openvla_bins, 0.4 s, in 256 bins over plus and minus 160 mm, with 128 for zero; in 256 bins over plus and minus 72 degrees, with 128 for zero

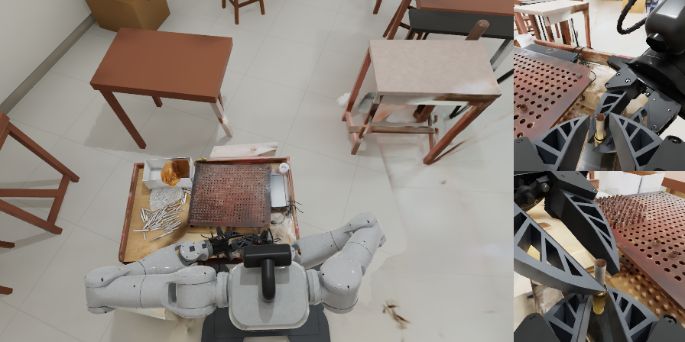R -58 313 1328, -77 -16 62, 48 -78 40, 11. L -64 294 1294, 80 -12 59, 44 79 -43, 30. Camera 1379, -2 -46 -89

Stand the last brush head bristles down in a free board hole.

128 128 128 128 128 128 0 128 128 128 128 128 128 0
